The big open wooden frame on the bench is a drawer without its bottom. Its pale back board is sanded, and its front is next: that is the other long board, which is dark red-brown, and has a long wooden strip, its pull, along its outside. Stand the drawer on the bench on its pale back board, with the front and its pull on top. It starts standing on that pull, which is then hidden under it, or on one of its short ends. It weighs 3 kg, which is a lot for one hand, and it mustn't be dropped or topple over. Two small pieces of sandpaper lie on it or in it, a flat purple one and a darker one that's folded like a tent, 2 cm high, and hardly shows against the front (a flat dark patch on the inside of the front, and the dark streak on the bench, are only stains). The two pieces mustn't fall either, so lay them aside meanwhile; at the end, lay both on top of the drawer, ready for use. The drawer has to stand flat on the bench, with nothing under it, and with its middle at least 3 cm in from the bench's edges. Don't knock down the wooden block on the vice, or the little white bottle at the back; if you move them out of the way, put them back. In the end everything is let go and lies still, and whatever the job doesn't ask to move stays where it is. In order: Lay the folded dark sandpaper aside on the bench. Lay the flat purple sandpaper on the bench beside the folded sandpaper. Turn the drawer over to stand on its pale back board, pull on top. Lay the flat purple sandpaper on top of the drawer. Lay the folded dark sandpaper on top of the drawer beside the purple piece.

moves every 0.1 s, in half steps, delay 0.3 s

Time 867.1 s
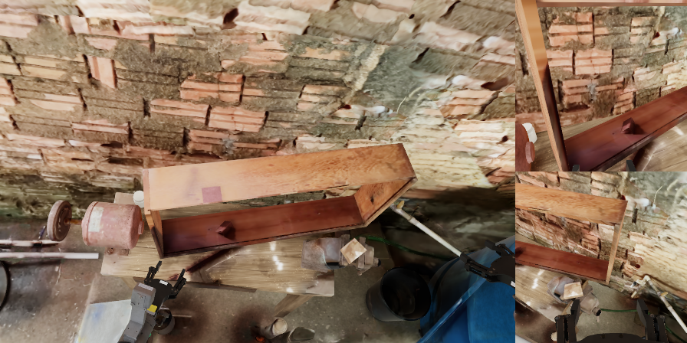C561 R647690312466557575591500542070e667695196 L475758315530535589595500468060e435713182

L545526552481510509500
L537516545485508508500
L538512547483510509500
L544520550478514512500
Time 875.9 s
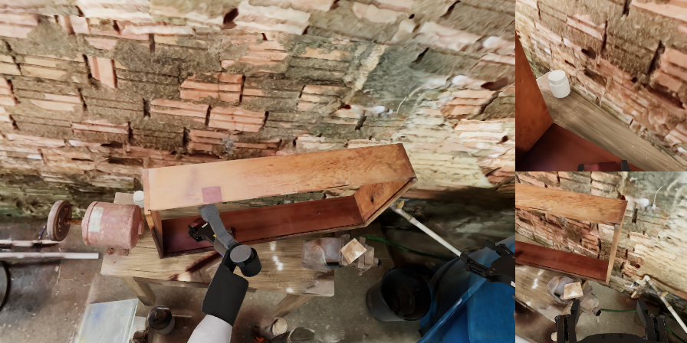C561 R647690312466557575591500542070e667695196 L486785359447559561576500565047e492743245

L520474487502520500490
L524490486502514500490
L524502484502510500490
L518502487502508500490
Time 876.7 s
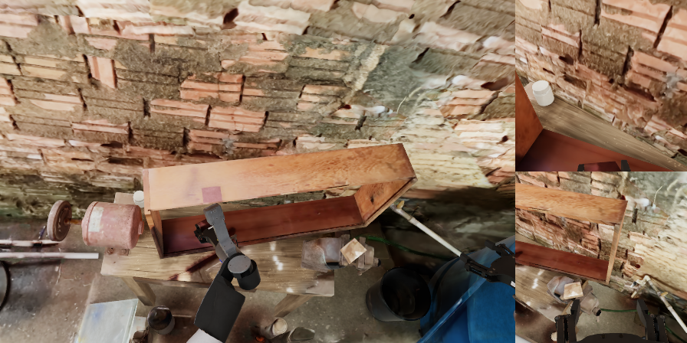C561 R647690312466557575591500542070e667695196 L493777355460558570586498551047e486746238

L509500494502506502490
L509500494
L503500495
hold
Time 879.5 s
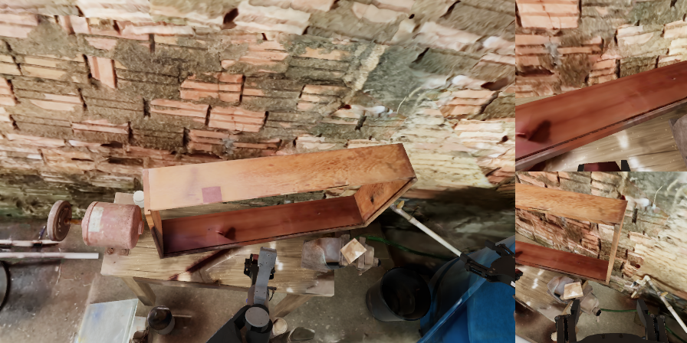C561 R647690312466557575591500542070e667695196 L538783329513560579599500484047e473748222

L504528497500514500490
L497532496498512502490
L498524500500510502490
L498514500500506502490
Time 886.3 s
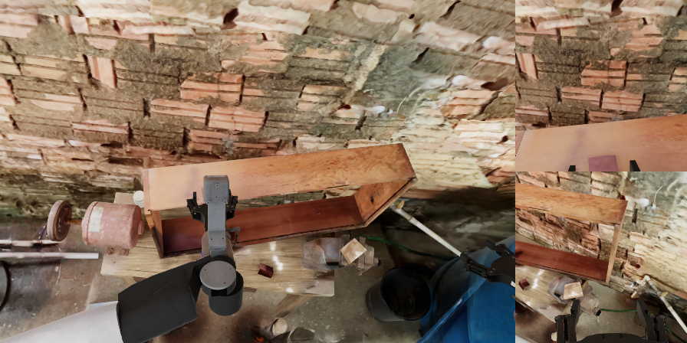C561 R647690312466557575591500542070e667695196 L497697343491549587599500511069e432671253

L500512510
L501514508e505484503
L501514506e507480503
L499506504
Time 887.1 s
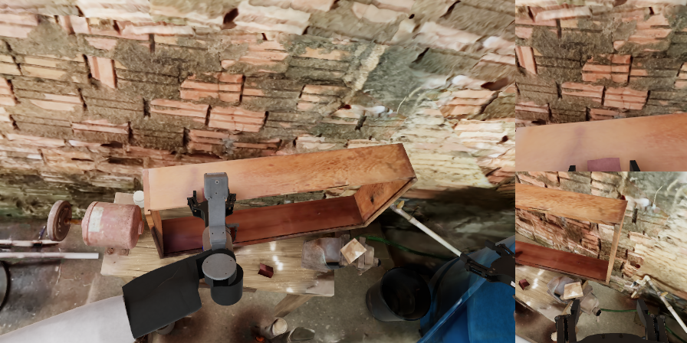C561 R647690312466557575591500542070e667695196 L497703347489550586599500513069e434667255

Le504482501
L500496502
hold
L502500500
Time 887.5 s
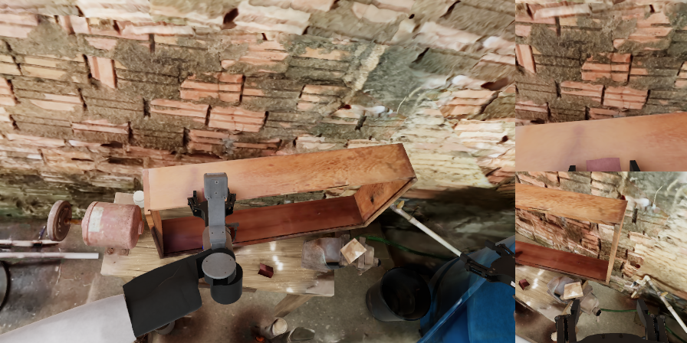C561 R647690312466557575591500542070e667695196 L497705348489550586599500513069e435666255

L502504500
hold
Le504490501
Le504490501
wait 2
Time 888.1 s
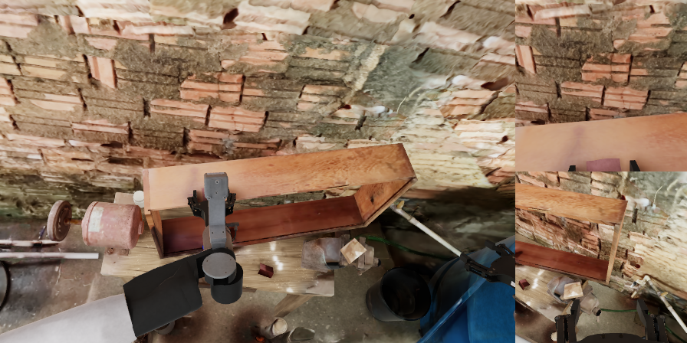C561 R647690312466557575591500542070e667695196 L497705348489549586599500513069e435665255

hold
L500502500
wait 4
L500502498500498500469
L500502498500498500469
L502504500498500500480
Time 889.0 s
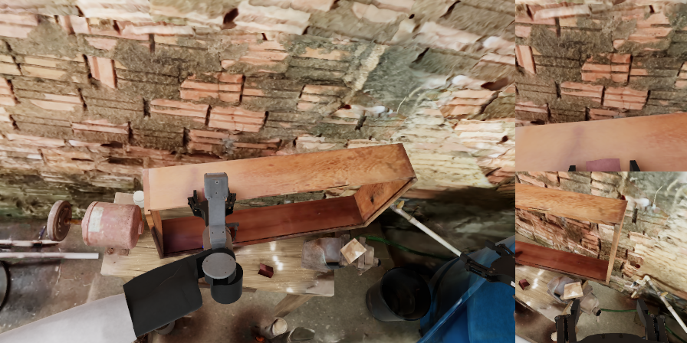C561 R647690312466557575591500542070e667695196 L497705348489549586599500513069e435664255

L502504500498500500494
L502502500500500500494
L500502498500500500494
L500488498500500500504
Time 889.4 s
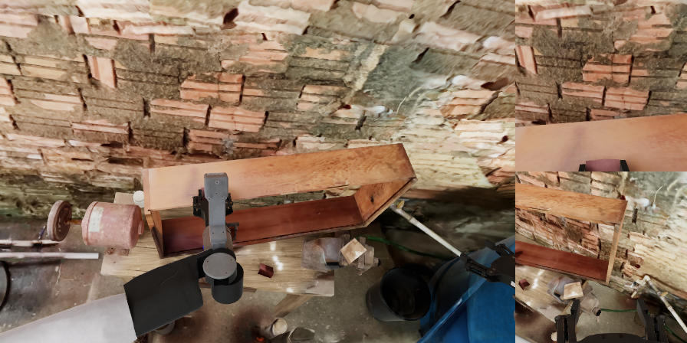C561 R647690312466557575591500542070e667695196 L497705348488549586599500513044e435664255

L500474498
L504468497500506500500
L506466499502512500500
L505492495504510497500
L503512495
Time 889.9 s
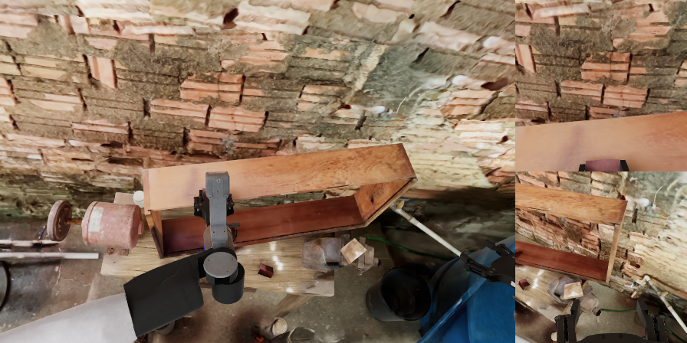C561 R647690312466557575591500542070e667695196 L498703347491551586599501510044e435663254

L501524496500502500500
L501518496
L500512498502502500500e499492496
L502514498e499490496
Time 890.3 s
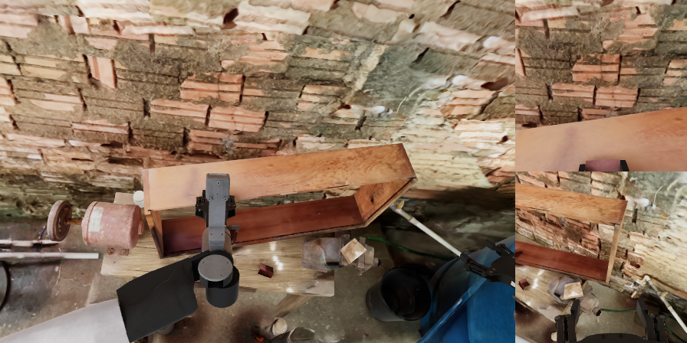C561 R647690312466557575591500542070e667695196 L500704346496550586600500505044e433663252

L499518496
L501522494496502501500
L503526491
L503530491
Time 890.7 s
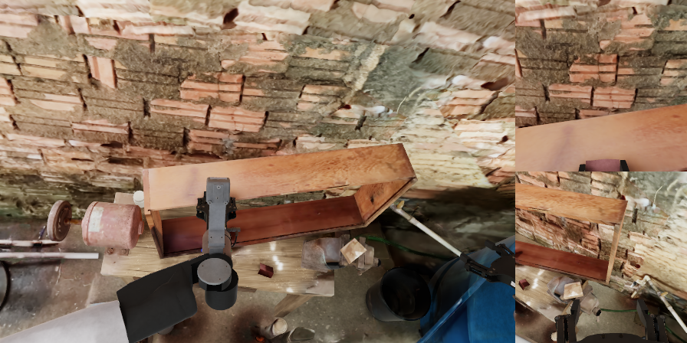C561 R647690312466557575591500542070e667695196 L500704346497548588600499504044e433663252

L503530491494502501500
L502530489494502501500
L502530489492502499500
L502530489492502499500
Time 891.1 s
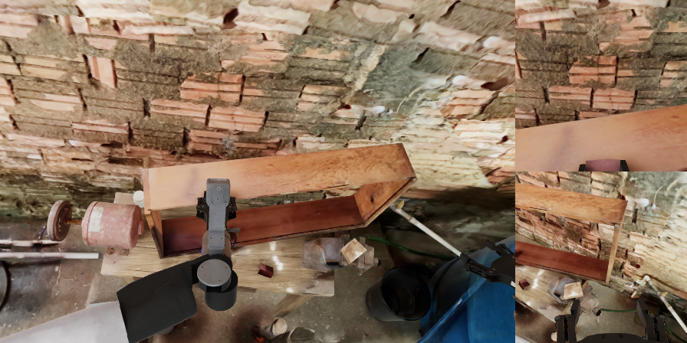C561 R647690312466557575591500542070e667695196 L500704346497547588600499504044e433663252

L502530489492502499500
L502530489492502501500
L502530489492502501500
L502530489492502501500
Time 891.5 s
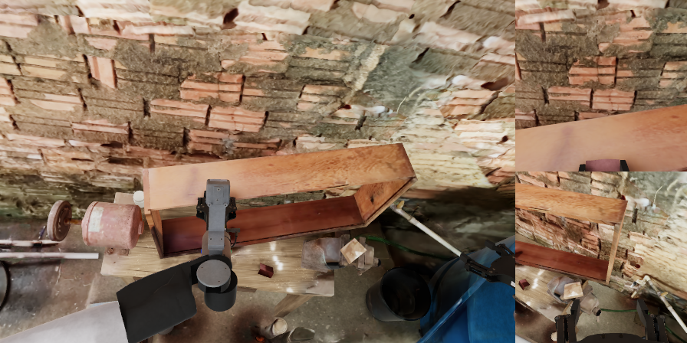C561 R647690312466557575591500542070e667695196 L500704346498547588600499503044e433663252

L502530489492502501500
L502530489492502501500
L502530489492502499500
L502530489492502499500
L502530489492500501500e502494502
L502530489492500501500e503494504
L502530489492502501500
L502530489492502499500
L502530489492502499500
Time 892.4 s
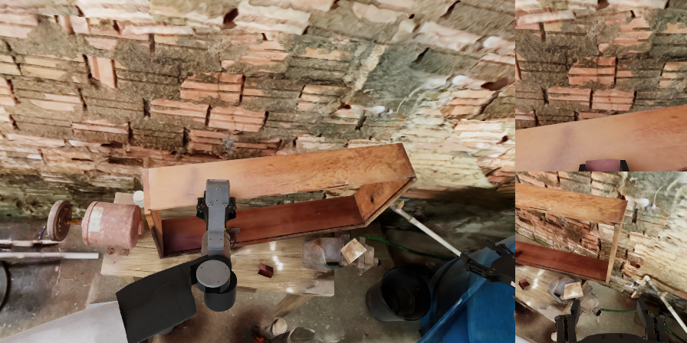C561 R647690312466557575591500542070e667695196 L500704346498546589600499503044e433663252

L502530489492502501500
L502530489492500501500
L503502493492500501500
L501474496492502501500
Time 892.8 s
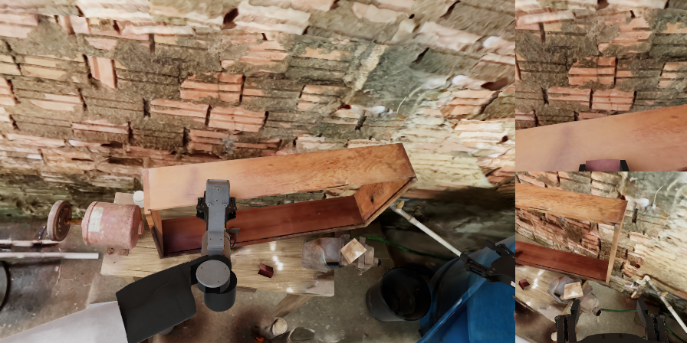C561 R647690312466557575591500542070e667695196 L500704346498546589600499503044e433662252

L514462475496508501500
L526450459502510500500
L523460464504508499500
L524494472504510499500e491512491
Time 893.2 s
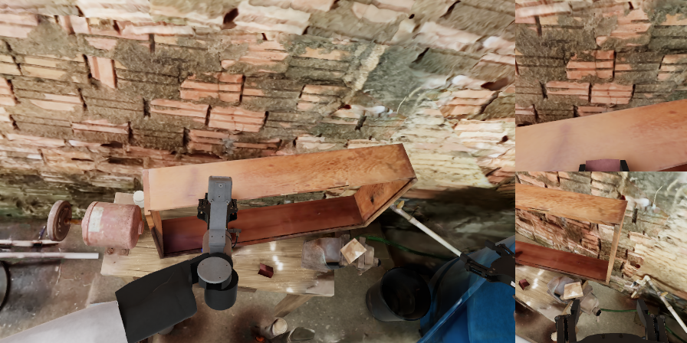C561 R647690312466557575591500542070e667695196 L502704344499551586600500501044e433661251

L527530467502512500500
L528538469502512500500
L520548485500510500500
L516560498500510500500
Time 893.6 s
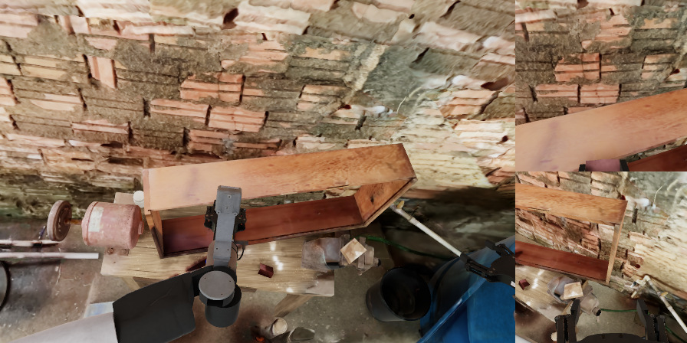C561 R647690312466557575591500542070e667695196 L507701337506550586600500493044e432661249

L512562500500510500500
L512564498500510500500
L510568496500508500500
L507566495498506500500e497544505
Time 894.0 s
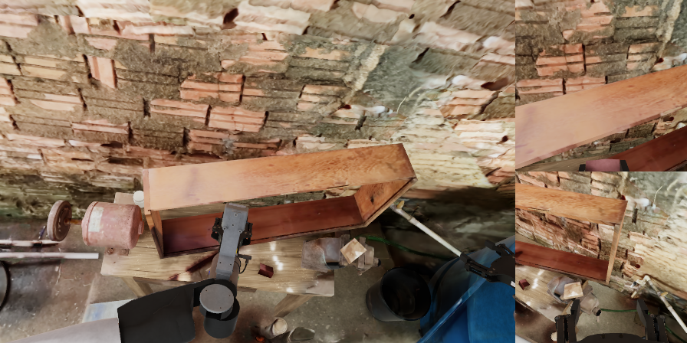C561 R647690312466557575591500542070e667695196 L513711334514550586599500484044e431665250

L509564494500508500500e496548503
L509568494500508498500
L503568493498506500500
L505564493500506500500
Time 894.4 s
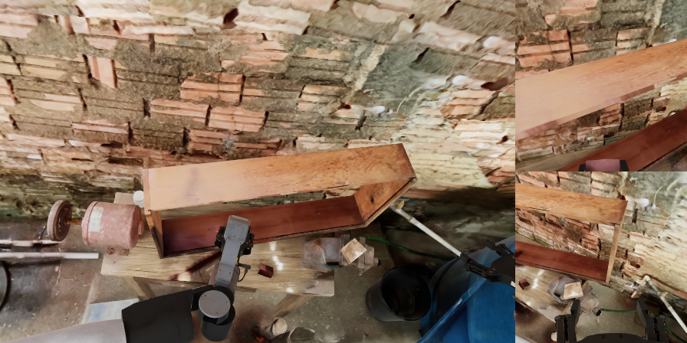C561 R647690312466557575591500542070e667695196 L516724333521550584597500476044e431672251

L509566493502506500500
L507566491500506502500e502544502
L504566489498506502500e502548498
L503568491500504498500
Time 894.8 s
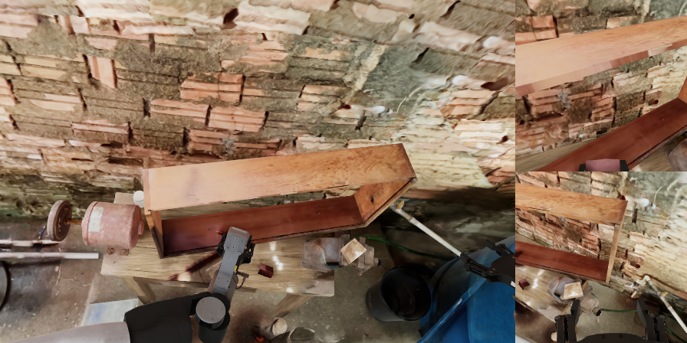C561 R647690312466557575591500542070e667695196 L518738331526549583596499471044e431679252

L503564493
L503566491498502502500
L505568493500504502500
L503564493e508544497
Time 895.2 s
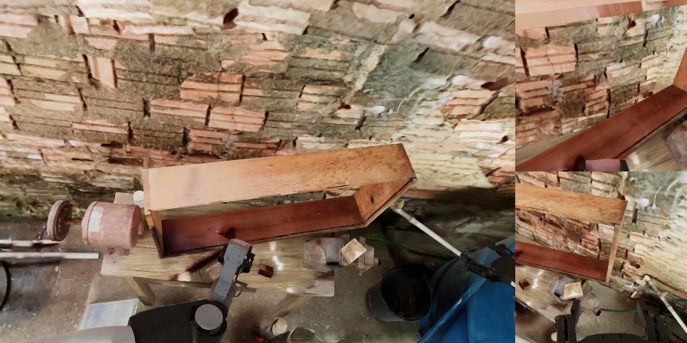C561 R647690312466557575591500542070e667695196 L520751329530549582594499466044e432687252

L501566492e507548493
L499568492
L499562494500502500500
L499566494
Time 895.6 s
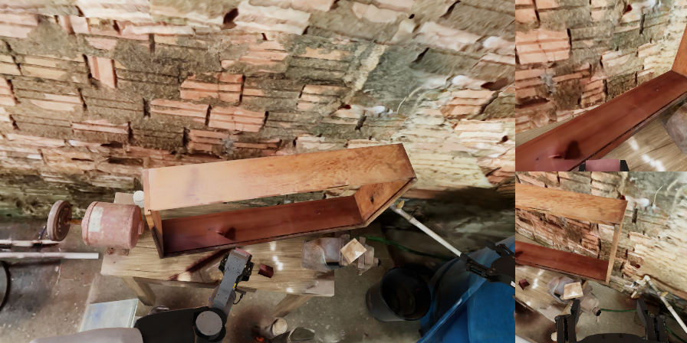C561 R647690312466557575591500542070e667695196 L521765327531550581593500464044e434694254

L497564496
L499560494e515546492
L500536498e506534489
L496528501
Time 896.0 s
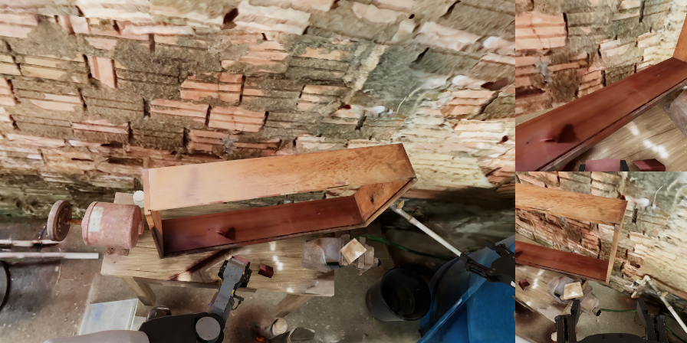C561 R647690312466557575591500542070e667695196 L521779325532550580593500463044e437701254

L499524504
L499524504
L498520502
L499514504
